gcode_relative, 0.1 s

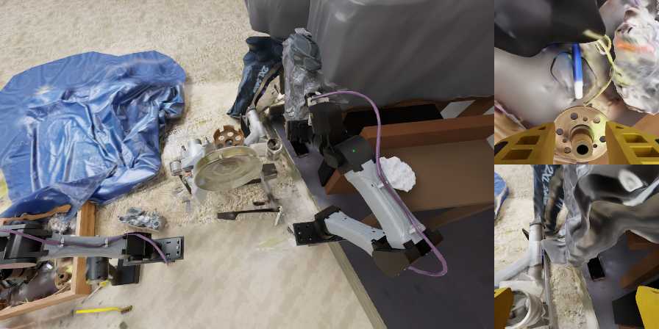R 272 -254 507, 84 0 -55, 0 -100 1, 93. L 0 772 132, 16 20 -97, 80 -60 1, 35. Camera -173 -31 1107, 47 -3 -88, -11 -99 -2

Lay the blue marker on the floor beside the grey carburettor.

T2 G91 G1 X1.8 Y2.0 Z-7.6 A-0.1 B-0.3 C0.2 S33.9
